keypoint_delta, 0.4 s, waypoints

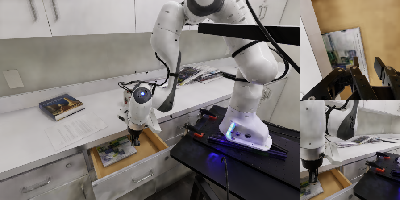R -90 564 612, -17 93 31, 27 35 -90, 33. Camera 555, 0 47 88, 100 0 0

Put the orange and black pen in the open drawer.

R530425561484501487460491490
